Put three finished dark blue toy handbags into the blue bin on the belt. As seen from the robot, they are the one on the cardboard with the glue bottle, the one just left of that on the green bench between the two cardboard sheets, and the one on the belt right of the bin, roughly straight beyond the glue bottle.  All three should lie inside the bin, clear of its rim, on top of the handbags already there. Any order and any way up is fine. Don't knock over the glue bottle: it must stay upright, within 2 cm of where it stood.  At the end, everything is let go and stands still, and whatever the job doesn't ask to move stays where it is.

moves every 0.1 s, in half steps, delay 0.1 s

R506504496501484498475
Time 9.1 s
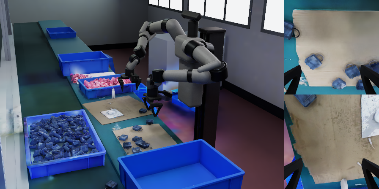C520 R480674745497600500406497466089e513587815 L514676659499600499535499406090e589606624

R515512493500468494475 L497498497
R521514495501460492487 L496498499
R520514497503462493500
R518514498502462494500e503480493 L496498499
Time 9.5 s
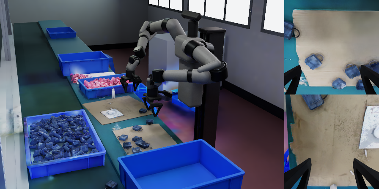C520 R482675742499600499416498446063e514586814 L514676659499600499535499406090e589606624

R518514496502462494500e502480490 L497498497
R514508492501462496500
R511508487500460496500
R517514494503460493500
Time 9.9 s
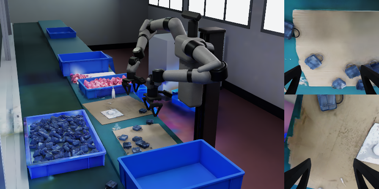C520 R485677740502600499434501425063e514584813 L514676659499600499535499406090e589606624

R520516497503460493500
R521516495503460493500
R520516497503462493500
R519516494502462494500
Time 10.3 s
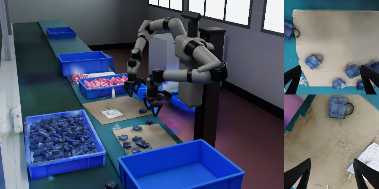C520 R487679738506600501458503409063e512585812 L514676659499600499535499406090e589606624

R521516495502460494500
R521516495503460493500
R519516494503460493500
R517514494502460494500
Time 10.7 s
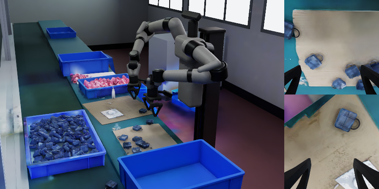C520 R491682736509600503485505401063e510587810 L514676659499600499535499406090e589606624

R519516494502460494500
R517516494502460494500
R515516493502460494500
R517514494502460494500
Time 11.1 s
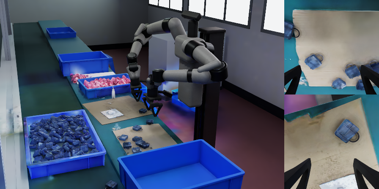C520 R494684733511599506514505401063e506590806 L514676659499600499535499406090e589606624

R517514494502462494500
R515514493502460494500
R515516493502460494500
R515516493501460496500
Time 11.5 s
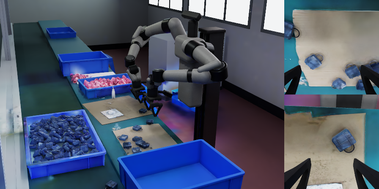C520 R496687731513599510541504409063e502593801 L514676659499600499535499406090e589606624

R517516494501460496500e482514468
R516514491500464494500e484514468
R515510493500468496500
R513508494501474496500
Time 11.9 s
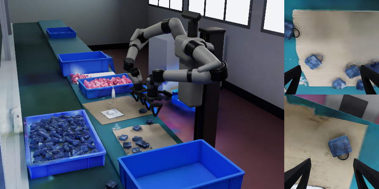C520 R498689729512598514564503423063e499597795 L514676659499600499535499406090e589606624

R509508499501486496500
R508508501501488498500
R510510502501482498500
R511510498500480496500
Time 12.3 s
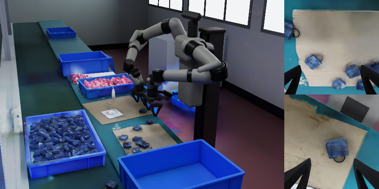C520 R500690729511598516573503432063e498598792 L514676659499600499535499406090e589606624

R513508494500480496500
R508506496499488497500
R506504500
R503504503
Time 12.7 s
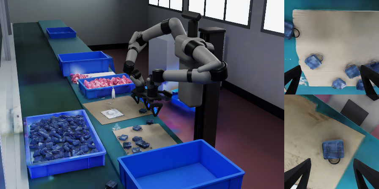C520 R501691727511598516580501440064e497600790 L514676659499600499535499406090e589606624

R504504506
R504502506
R503502503
hold
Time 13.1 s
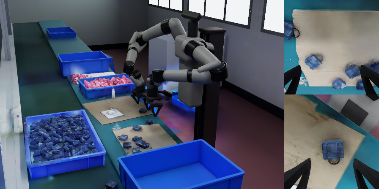C520 R501691727511598516580501440064e497600790 L514676659499600499535499406090e589606624

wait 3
R502514501
R503526503
R505532504
R503532503503500499500
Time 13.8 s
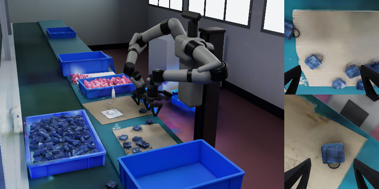C520 R502694728511598517580501440064e497603790 L514676659499600499535499406090e589606624

R503532499
R503532499
R504524500
R502516501
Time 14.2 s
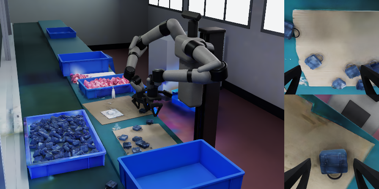C520 R502700729511598518580501440064e497607789 L514676659499600499535499406090e589606624

R501508498500500500462
R498504499500502500462
R501500498500500500476
R500500500500500500486
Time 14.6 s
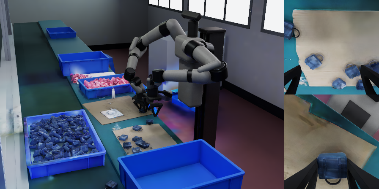C520 R502702729512598517580501440041e497608789 L514676659499600499535499406090e589606624

R498500499500500500486
R500500500500500500486
R490464492
R482426485
R458402476
R443402470
